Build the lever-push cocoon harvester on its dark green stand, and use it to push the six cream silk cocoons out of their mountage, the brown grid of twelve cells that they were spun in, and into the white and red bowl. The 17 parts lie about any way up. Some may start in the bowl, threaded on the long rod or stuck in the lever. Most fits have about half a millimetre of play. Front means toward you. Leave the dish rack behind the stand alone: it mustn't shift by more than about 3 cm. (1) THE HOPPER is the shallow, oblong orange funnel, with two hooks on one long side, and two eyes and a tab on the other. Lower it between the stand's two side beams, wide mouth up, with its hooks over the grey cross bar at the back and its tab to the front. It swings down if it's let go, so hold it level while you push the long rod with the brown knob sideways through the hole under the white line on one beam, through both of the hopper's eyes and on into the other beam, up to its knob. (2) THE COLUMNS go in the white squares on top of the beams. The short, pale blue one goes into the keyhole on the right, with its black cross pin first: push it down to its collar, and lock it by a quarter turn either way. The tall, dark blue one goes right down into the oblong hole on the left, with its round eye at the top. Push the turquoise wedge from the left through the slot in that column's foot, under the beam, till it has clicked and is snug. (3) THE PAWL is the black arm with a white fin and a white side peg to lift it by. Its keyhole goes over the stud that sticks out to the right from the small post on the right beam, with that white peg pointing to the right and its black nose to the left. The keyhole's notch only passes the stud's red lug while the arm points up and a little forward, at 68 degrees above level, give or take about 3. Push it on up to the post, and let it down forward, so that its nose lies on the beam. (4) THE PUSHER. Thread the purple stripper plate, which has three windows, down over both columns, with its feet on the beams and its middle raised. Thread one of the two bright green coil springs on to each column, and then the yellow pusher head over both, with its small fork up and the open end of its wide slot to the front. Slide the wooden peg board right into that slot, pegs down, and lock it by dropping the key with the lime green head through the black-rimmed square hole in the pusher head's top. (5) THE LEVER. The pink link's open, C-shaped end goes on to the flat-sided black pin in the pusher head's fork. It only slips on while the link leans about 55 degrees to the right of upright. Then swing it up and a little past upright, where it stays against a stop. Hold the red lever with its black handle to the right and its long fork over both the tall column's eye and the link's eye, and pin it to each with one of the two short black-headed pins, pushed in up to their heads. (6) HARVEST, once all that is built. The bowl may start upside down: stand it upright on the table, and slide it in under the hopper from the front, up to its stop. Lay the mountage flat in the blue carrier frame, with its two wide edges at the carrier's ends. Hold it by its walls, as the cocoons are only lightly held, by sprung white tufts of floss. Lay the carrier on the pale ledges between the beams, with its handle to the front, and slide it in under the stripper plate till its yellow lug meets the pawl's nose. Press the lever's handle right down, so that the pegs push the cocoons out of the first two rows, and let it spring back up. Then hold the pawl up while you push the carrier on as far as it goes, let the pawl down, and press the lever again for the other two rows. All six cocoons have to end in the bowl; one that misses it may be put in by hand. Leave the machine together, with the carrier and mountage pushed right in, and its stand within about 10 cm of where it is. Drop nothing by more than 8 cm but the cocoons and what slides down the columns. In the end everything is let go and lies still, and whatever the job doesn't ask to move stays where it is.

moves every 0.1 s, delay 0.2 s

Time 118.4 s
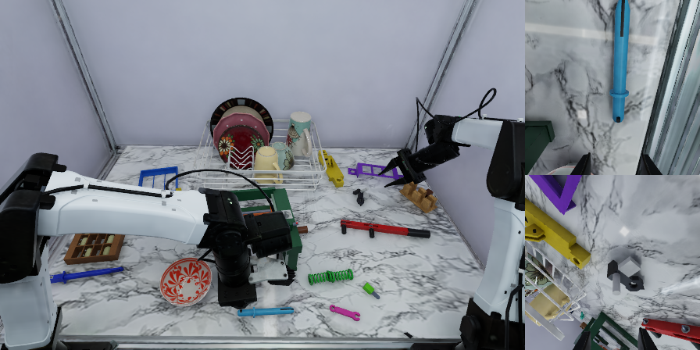C539 R592644412441577525542555427034 L489647321511599503514501401038

L507501500496503480500
L510499500498503482500
L504501499498503484500
L500499500499502485500
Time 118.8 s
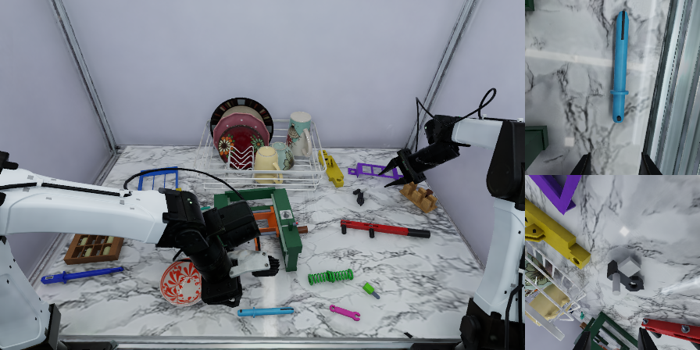C539 R592644412441577525542555427034 L487649322530596498515493401038

L502497500499502485500
L501498500499502485500
L502498500499503487500
L503496500500503489500
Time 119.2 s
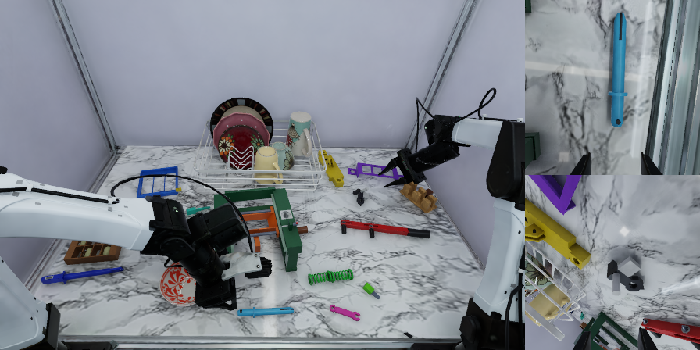C539 R592644412441577525542555427034 L486651321538592496514490401038

L505494500500503492500
L504493500500502493500
L502493499500502494500
L501494499500502495500
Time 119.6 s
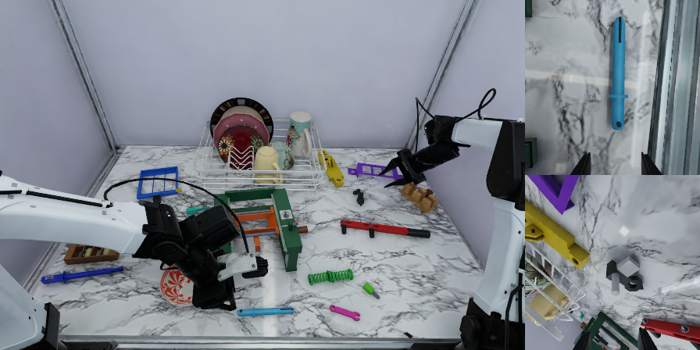C539 R592644412441577524542554427034 L486652322543590496513489401038

L501494499500502495500
L500495499500501496500
L501497500
hold
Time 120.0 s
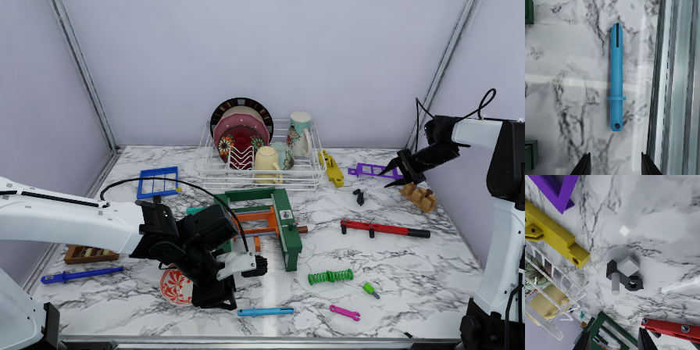C539 R592644411441577524542555427034 L486651322546589495511489401038

hold
hold
L499502500
L499502500
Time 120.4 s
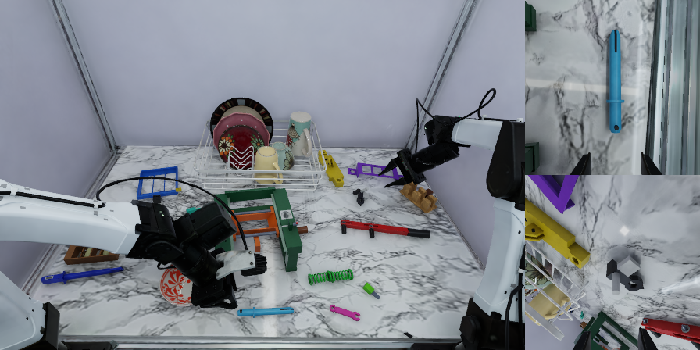C539 R592644411441577524542555427034 L487650322548587495511489401038

L499502500
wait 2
L505512498502501501500
L510521496503502501500
L511523496503502501500
L512525496503501502500
L512520498504500501500
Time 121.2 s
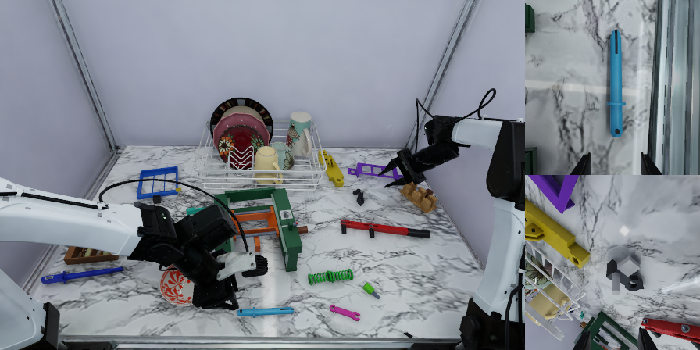C539 R592644411441577524542555427034 L488654321548587495509489401038

L513517500504500500500
L511517501503499500500
L508516501
L507514500
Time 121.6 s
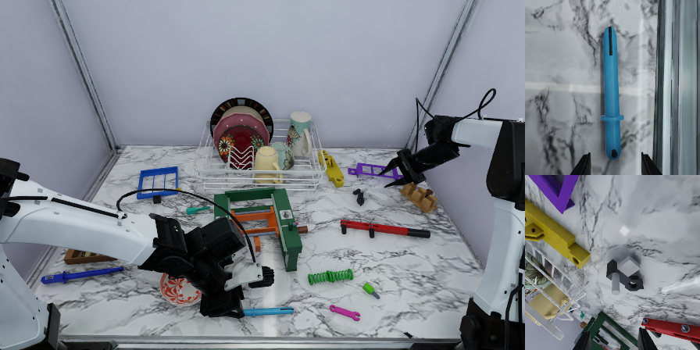C539 R592644412441577524542555427034 L491658320548587495508490401038

L506512499
L506511499
L506512499
L505512499
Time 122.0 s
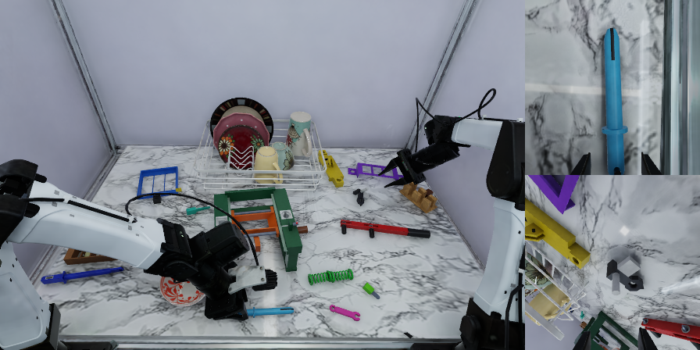C539 R592644412441577524542555427034 L492661321549587495507491401038

L504510499
L503507499
L502506500
L501505499
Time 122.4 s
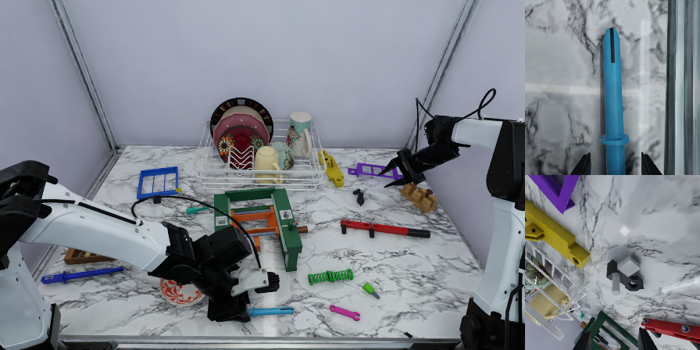C539 R592644412441577524542555427034 L493663321549587495507491401038

L501506499
L500505499
L500503500
hold
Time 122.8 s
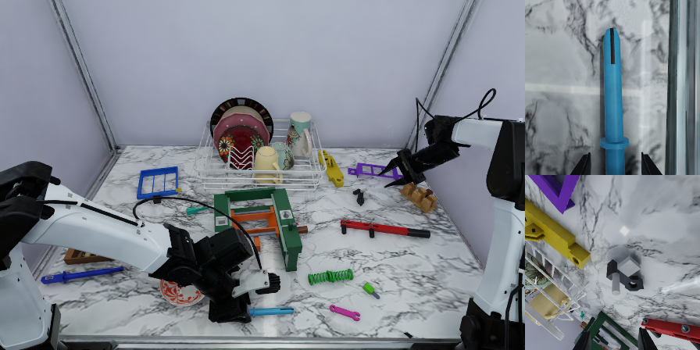C539 R592644412441577524542555427034 L494664320548587496508491401038

hold
hold
hold
hold
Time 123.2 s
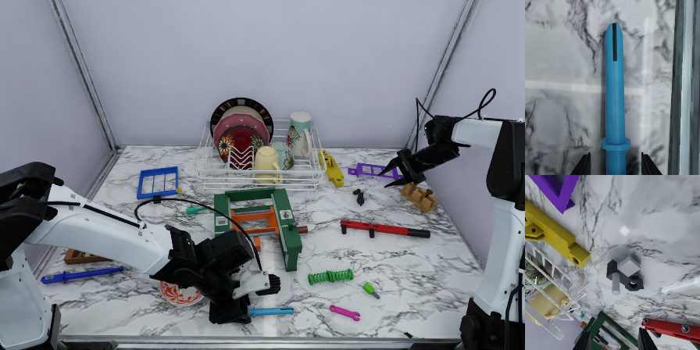C539 R592644412441577524542555427034 L494665321548588498509492401038

L501499500500501500462
L501499500500501500462
L501499500500500500479
L501499500500500500488
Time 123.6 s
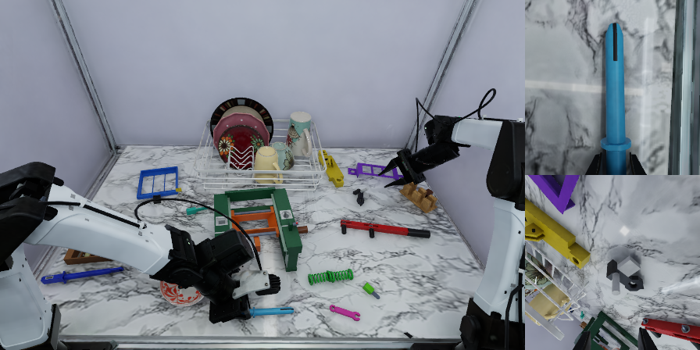C539 R592644412441577524542555427034 L494665321547588498509492401017

L501499500500500500488
L501499500500500500488
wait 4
R488491494503493500505 L501489500
R475481488506486501505 L501479500
R465471481509480501500 L500462502502499499490
R456462475511476502500 L500447505504497497490
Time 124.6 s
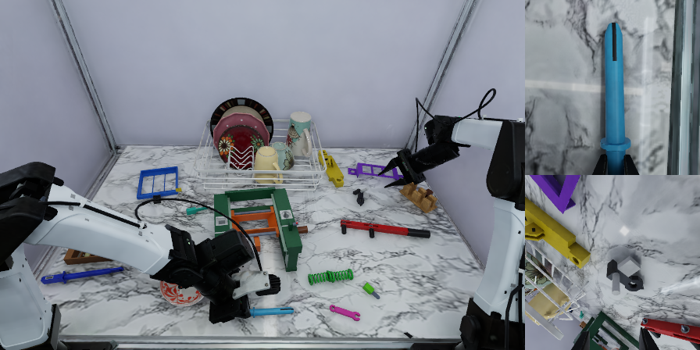C539 R592644411441577524543555429037 L494664320547588497509492401013

R455454471513475502500 L499437512510492494490
R457448468514475503500 L499435517514487492490
R460449466514475504500 L498444522516483492490
R461452463514475504500 L499453526517481491490
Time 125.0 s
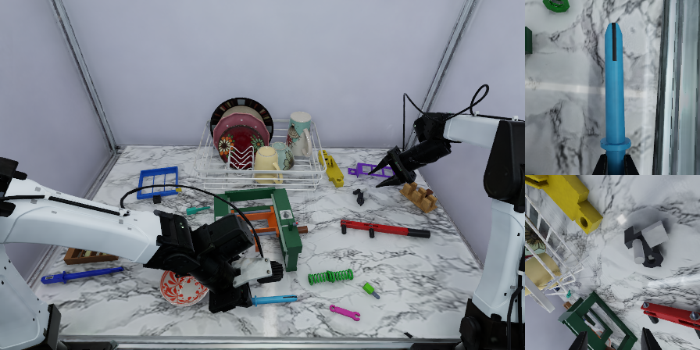C539 R581638406436574517556561444038 L495651322550587503512497401013

R462454461513474504500 L505459530517479490490
R462454459514474504500 L511460533517478488490
R465455458513475505500 L519459534516478485490
R467455459514477506500 L526456535516479482490
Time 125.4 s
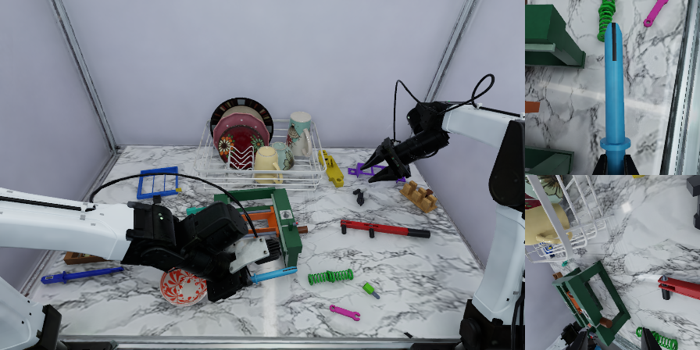C539 R570627398430571511564569466038 L495640327553582522526510404013

R475462467511482505500 L523462529514482483490
R477463466511482505500 L526466528513482483490
R476464463511481505500 L529468528512482483490
R479468467510484505500 L527471526511484485490
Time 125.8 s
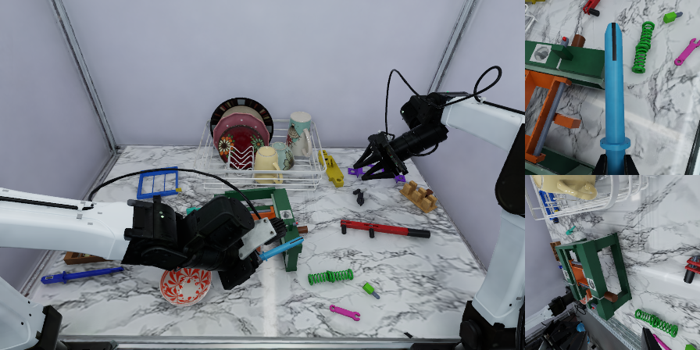C539 R562618389426567503566574488038 L500632334556572541542518411013

R478463463511483506500 L532467527511483483490
R478462461512482507500 L534464528511482481490
R482467465510485506500 L531466524510484482490
R482468463510484506500 L532467523509484482490
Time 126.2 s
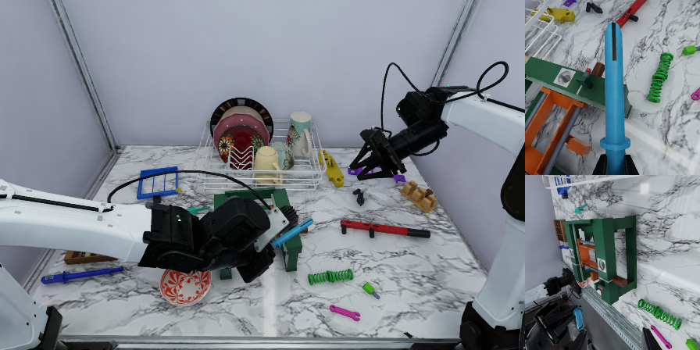C539 R556612382424565498564576504038 L508628339556563554555521419013

R484470464509485506500 L529468522509485483490
R485472464508486506500 L529468521508485483490
R487475469507488505500 L523471518507487484490
R490477472506490505500 L518474515506488486490
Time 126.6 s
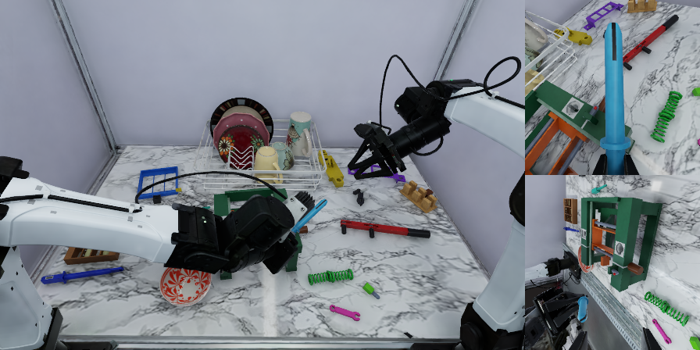C539 R552606374422562492560578520038 L517623344556553564566519427013

R492479474505491505500 L515475514506490487490
R492480476504492505500 L514477512505491488490
R492481477504493504500 L512479511505492489490
R493482478503493504500 L510480510504492490490
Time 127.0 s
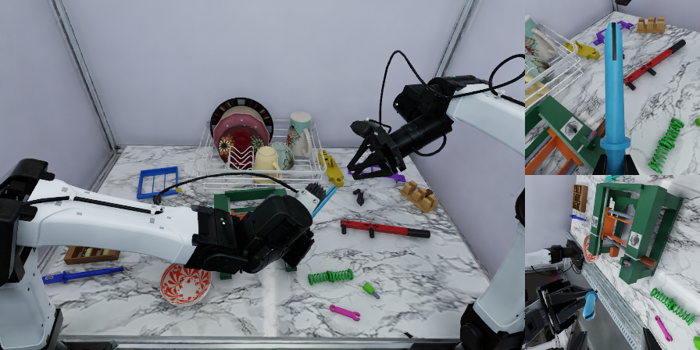C539 R550603369421560489555578529038 L523619347554546570572517433013

R493483479503494504500 L510480510504493490490
R494483480503494504500 L510480509504493491490
R494483480503495504500 L509481509504493491490
R495484481503495503500 L507483508503494492490
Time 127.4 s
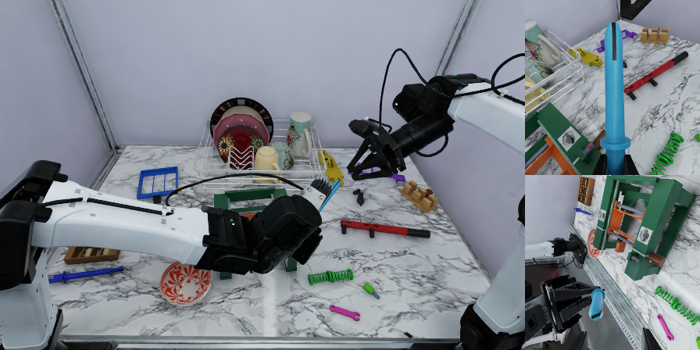C539 R548601366420559486552578534038 L527618348553542573576515436013

R496485484502496503500 L504485507503495493490
R496487486501497502500 L501486506503496493490
R497488488501498502500 L501486506503496494490
R497488488 L501486506502496494490
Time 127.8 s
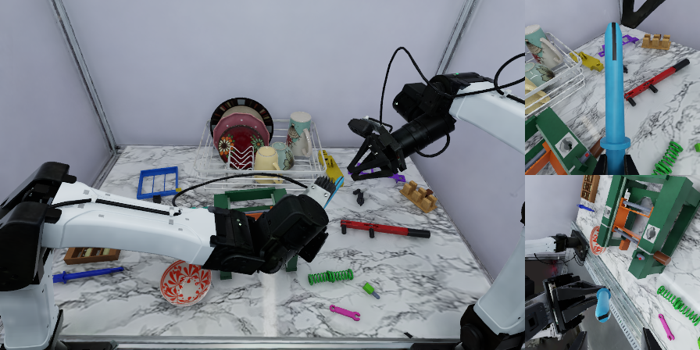C539 R548600364420558485550578537038 L528617349553540575577514438013

R497488489 L500487505502496495490
R497489490 L501488504502497495490
R498492493 L501491504502498496490
R499496497 L500495502
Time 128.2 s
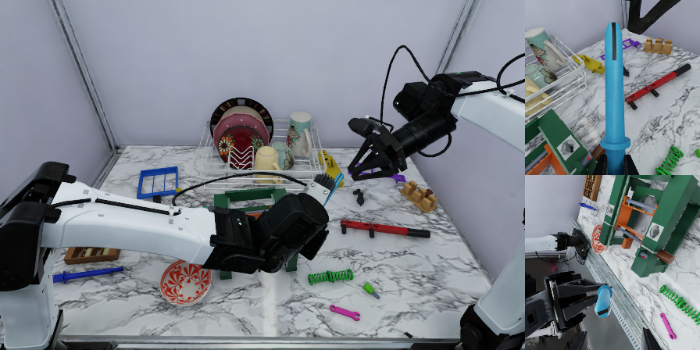C539 R547598363420558485549578538038 L529615349552538576579513440013

L500498501
hold
hold
L499502500
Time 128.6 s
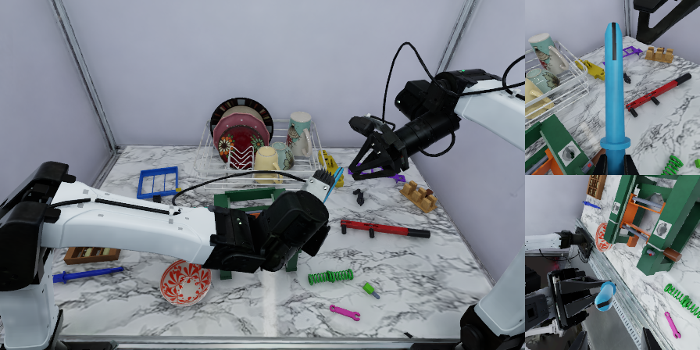C539 R547597361419557484548579539038 L529613350552535578580511441013

L499502500
L499502500
L499502500
L499502500
L499502500
L499502500
L499502499
L499502499
L499502499
L499502500
L499502500
L499502499
L499502499
L499502499
L499502500
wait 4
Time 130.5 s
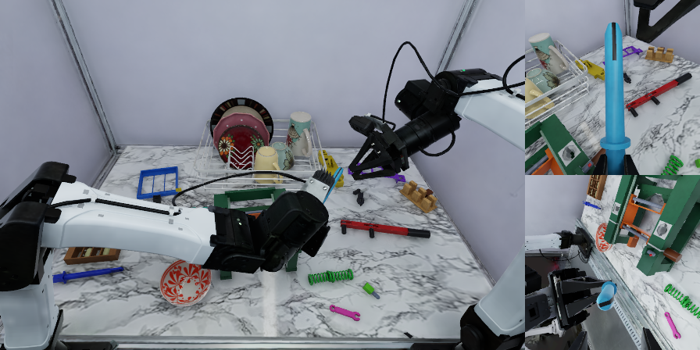C539 R547596361419557485548579539038 L529613350552536577580511441013

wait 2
R489507499
R481513498
R481514497
R483515496
R487511498
R488510498
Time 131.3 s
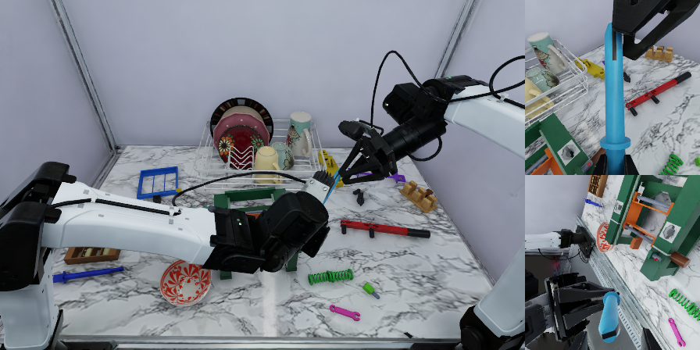C539 R541600360419556482547579539038 L529614350552536577580511441013

R490509497
R493508498502502498500
R495509498502502498500
R497508498502502498500
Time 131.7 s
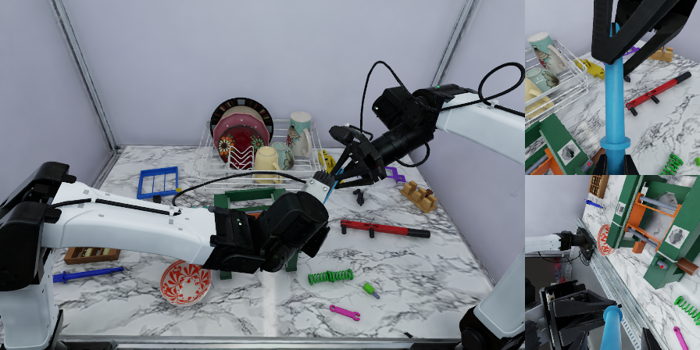C539 R537602360419555482546580538038 L529614350552536577580511441013

R497508497502502498500
R497508498502502497500
R497508497502501497500
R500506498502501497500
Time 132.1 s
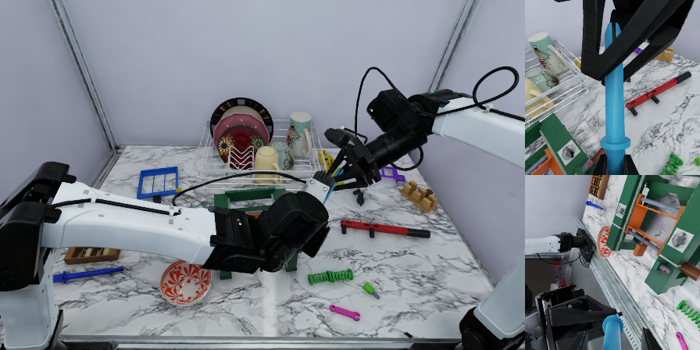C539 R534604360418555483546580538038 L529614350552536577580511441013

R503506498501502497500
R504506498501502497500
R504506498501502497500
R505505498501501498500
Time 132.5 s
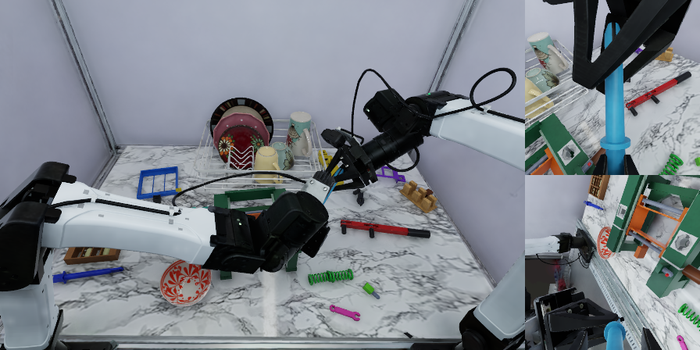C539 R533604360419556483546580539038 L529614350552536577580511441013

R504504498
R503501499
R502501500
hold
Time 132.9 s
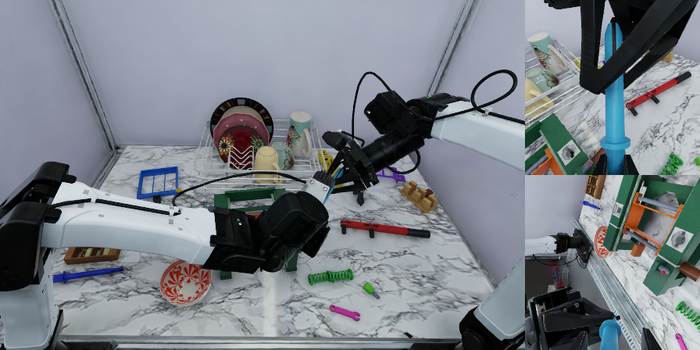C539 R534605359419557484548579539038 L529614350552536577580511441013

hold
hold
R500500500500500500461
R500500500500500500461
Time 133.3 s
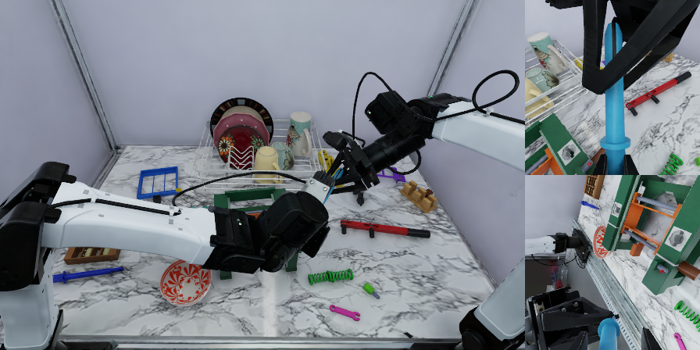C539 R534605359420557484548578539038 L529614350552536577580511441013

R500500500500500500478
R501501501501500500487
R501501501501500500487
R501501501501500500487
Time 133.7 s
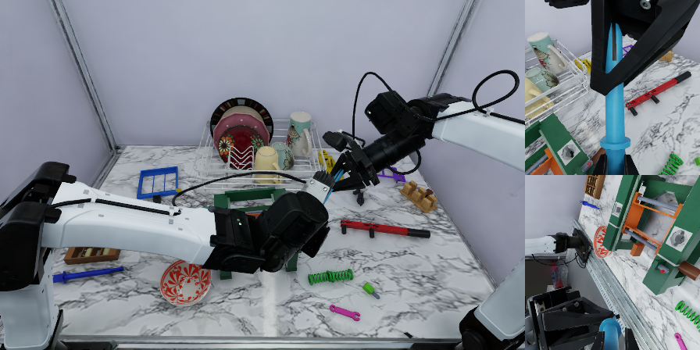C539 R534605359419557484548579539013 L529614350552536577580511441013

R501500500
R500500500
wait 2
L500499500500500500526
L500499500500500500526
L500499500500499499523
hold
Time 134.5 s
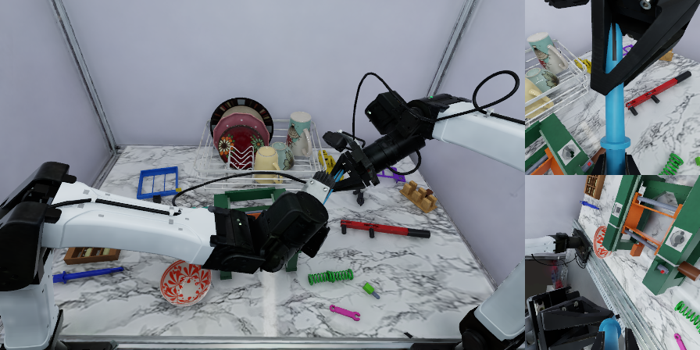C539 R534606359420558485549578539013 L529614350552536577580512441037

R499498500
R499498500
R499498500
R499498499
R495496503505497498490 L492494489500500500500
R491493507511493496490 L483489477
R490492509512492496490 L482489475
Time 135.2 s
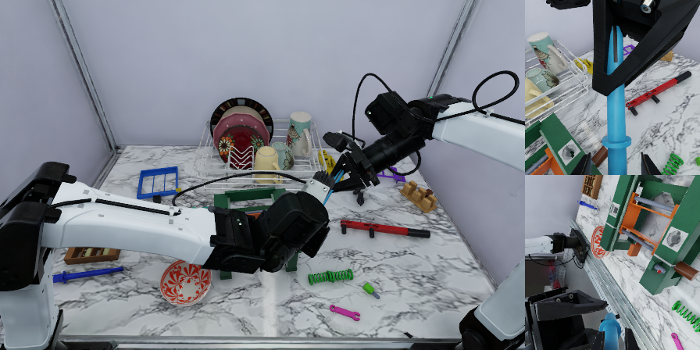C539 R534606359420558485549578540013 L529614350552536577580512441038

R487495510514490494490 L473493487500499507500
R488504509513490491490 L466503506501497514500
R490508508511491490490 L463514515501496518500
R490507508512490490490 L460522526501496522500
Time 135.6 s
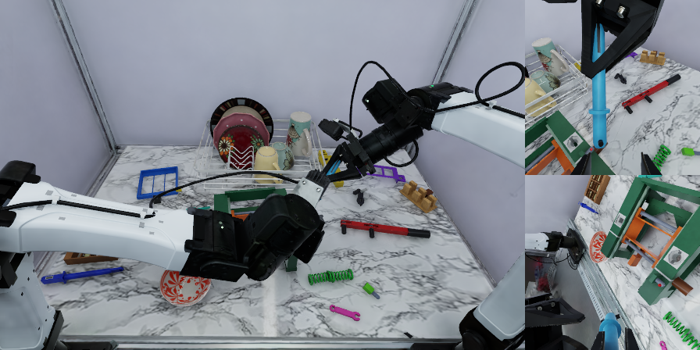C539 R531601362422561488546570554013 L524607343554534577579510440038

R490507508513490491490 L461524532501497524500
R490508508513490491490 L463524533501498524500
R489510508514489491490 L462525531500499525500
R489511508514489490490 L463525527499501525500
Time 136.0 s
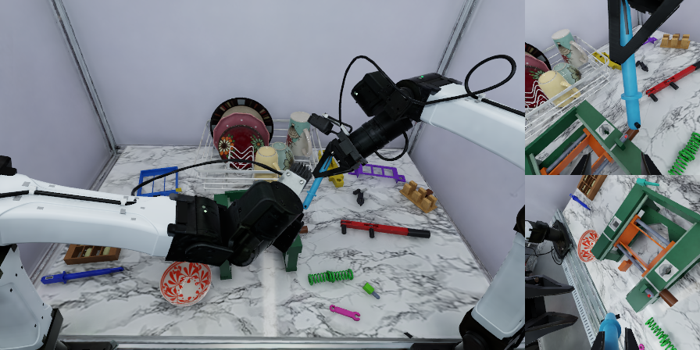C539 R528601364427568490544558569013 L512609352543541581580524445038

R489511509514489490490 L464525524497502525500
R488512509514489490490 L462525523496502525500
R488513509514489490490 L460526522495503525500
R489513510514489490490 L460527520494503525500
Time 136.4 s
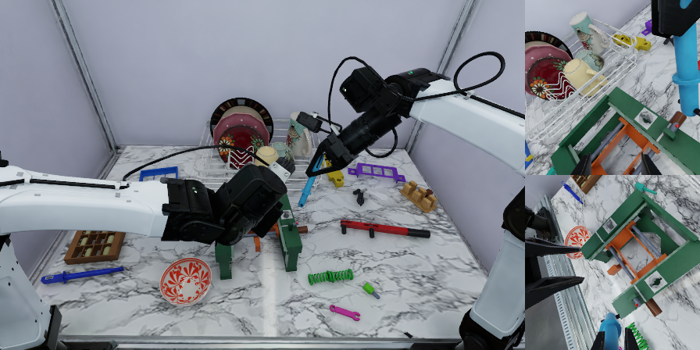C539 R525602366432573493540544581013 L501612361532548582576539448038

R489514510514489490490 L458527518493503524500
R488515510514489490490 L457527516492503524500
R488516509514489490490 L456528514491504523500
R488517509513489490490 L455528512490504523500
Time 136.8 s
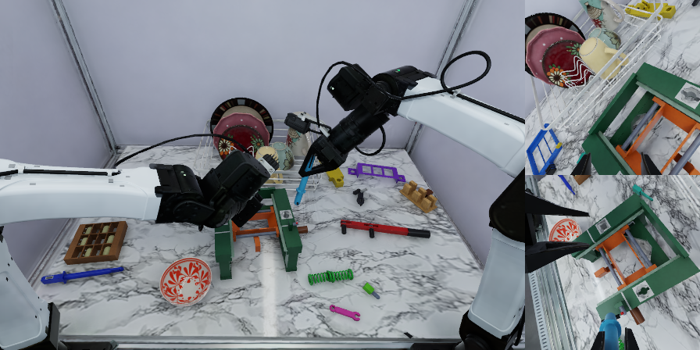C539 R522604368437577497534531589013 L491616368522555581569549448038

R488516510513489491490 L454528510489504523500
R488516511513489491490 L454527508488504522500
R488516511513490492490 L453528505487504522500
R487517510513490492490 L452528503486504521500
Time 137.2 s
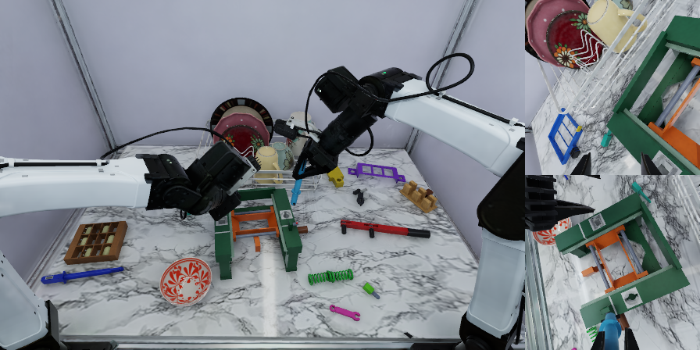C539 R519607369442582500525518595013 L477620373511562578560558445038

R487517510513491493490 L451528501485505521500
R488518510511493494490 L451529497484505520500
R489520510509494495490 L451529495483505520500
R491523509507496495490 L451529493482505519500
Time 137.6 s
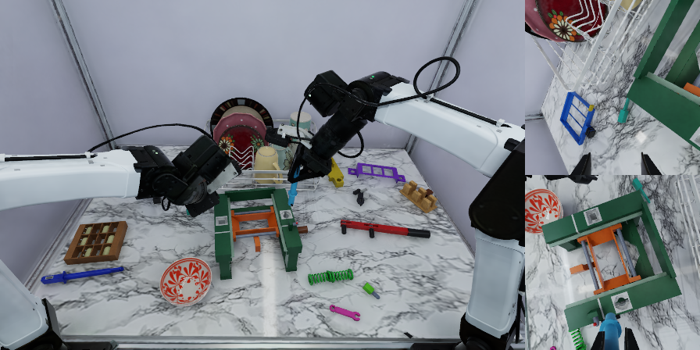C539 R516610371447585504516505599013 L461625377498571571550562439038

R493526507504497495490 L451528490481505518500
R494527505502498496490 L450529487480505517500
R495525505501499497490 L450528484480505516500
R495524504 L452528481479505515500
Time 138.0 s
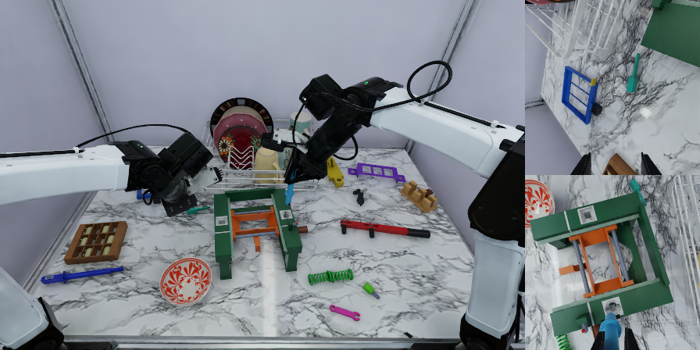C539 R515613372448585507512500599013 L449629377489577563541561433038

R495521504 L453527478478506514500
R495519504 L454527476477506513500
R496515504 L454527473476506512500
R496512503 L455527470475505510500
